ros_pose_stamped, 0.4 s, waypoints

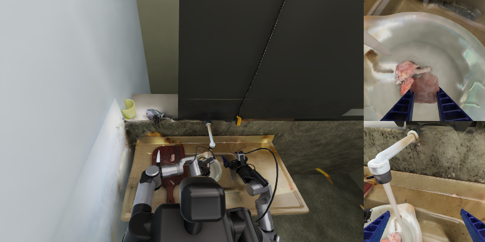R 437 -320 306, 92 26 -29, 28 -96 1, 103. L 410 -183 118, 29 -50 -82, -87 -50 -1, 33. Camera -76 64 1216, 68 -4 -73, -3 -100 3
right_pose: {position: {x: 0.4370, y: -0.3199, z: 0.3064}, orientation: {x: -0.794, y: -0.116, z: -0.592, w: 0.078}}
right_gripper: {position: 0.1034}
left_pose: {position: {x: 0.4102, y: -0.1826, z: 0.1185}, orientation: {x: 0.825, y: -0.477, z: 0.263, w: 0.149}}
left_gripper: {position: 0.0327}

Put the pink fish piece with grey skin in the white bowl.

left_pose: {position: {x: 0.4295, y: -0.1955, z: 0.0560}, orientation: {x: 0.827, y: -0.472, z: 0.268, w: 0.150}}
left_gripper: {position: 0.0308}
